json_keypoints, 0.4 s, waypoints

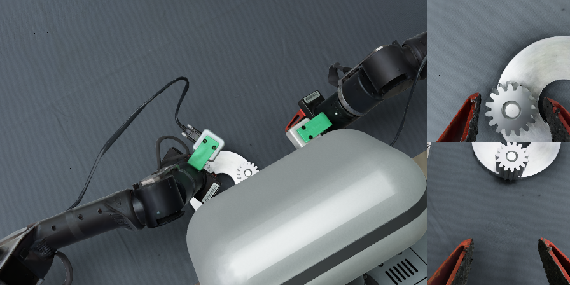R 220 -159 70, -4 56 -82, 100 7 0, 55. L 275 30 36, 16 -36 -92, -92 -40 0, 54. Camera 169 62 1031, 13 -8 -99, -51 -86 0
{"right": {"points": [224.3, -226.3, 169.3, 182.5, -161.1, 70.4, 256.9, -156.0, 70.4]}, "left": {"points": [255.8, 73.7, 146.3, 241.3, 15.1, 36.2, 309.0, 44.8, 36.3]}}

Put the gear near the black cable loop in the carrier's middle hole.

{"right": {"points": [224.1, -226.2, 169.3, 182.1, -161.0, 70.3, 257.0, -156.0, 70.3]}, "left": {"points": [255.8, 73.6, 145.7, 253.3, 19.3, 36.1, 297.0, 38.5, 36.0]}}
